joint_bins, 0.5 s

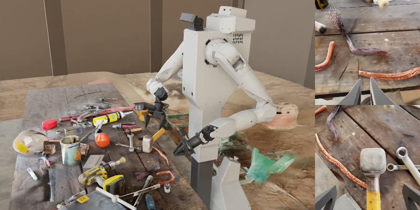R joints -34 -26 71 115 -77 -50 -50, 431 146 135, 44 46 -77, 72 -70 0, 84. L joints -40 12 18 -121 13 22 16, 377 363 61, 88 -9 -47, -11 -99 -1, 12. Camera 978 1692 871, -33 -88 -34, -94 35 0

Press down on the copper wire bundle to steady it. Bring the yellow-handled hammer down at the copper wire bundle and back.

107 125 152 115 127 149 142 237 141 129 114 136 120 129 128 32
